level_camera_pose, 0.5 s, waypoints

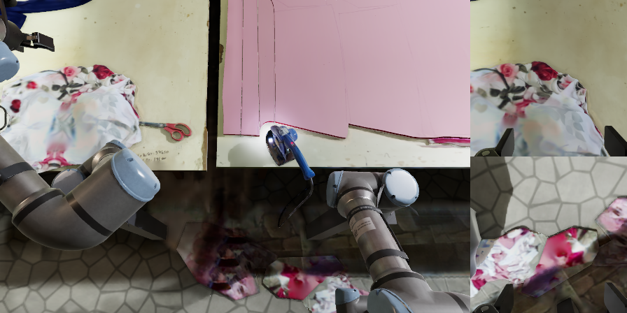R 349 1317 -204, 0 100 1, -87 0 50, 88. L -584 666 611, -1 88 47, 100 0 1, 87. Camera 1979, -1 93 37, 100 1 0
R587829199500600501413500550088 L354667403499588547600500501087

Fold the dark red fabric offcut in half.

R614874234500600500403500523088
